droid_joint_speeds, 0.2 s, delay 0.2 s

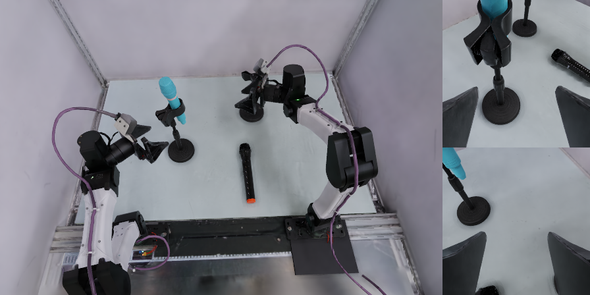R joints 13 98 69 12 -54 -8, 418 -70 235, 37 91 -18, 92 -39 -9, 71. L joints 11 43 34 -4 56 7, 259 216 254, 69 -72 -11, -72 -69 7, 85. Camera -181 15 937, 49 -1 -87, -4 -100 -1

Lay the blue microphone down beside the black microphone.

[0.56, 0.16, 0.33, -0.09, 0.26, 0.08, 0.18, -0.01, 0.02, 0.02, 0.00, -0.03, -0.02, 0.00]
